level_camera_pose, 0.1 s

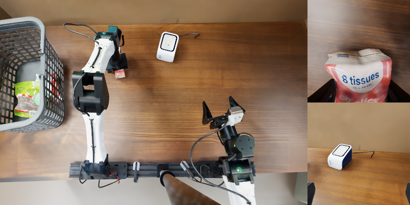R 243 701 222, -19 4 98, 98 3 19, 104. L -178 870 445, 0 100 0, 98 0 21, 51. Camera 893, 0 95 30, 100 0 0
R561675305481504598598503519104 L456717361500600500598500521051

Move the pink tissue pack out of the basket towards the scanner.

L456719360499600498598501521046
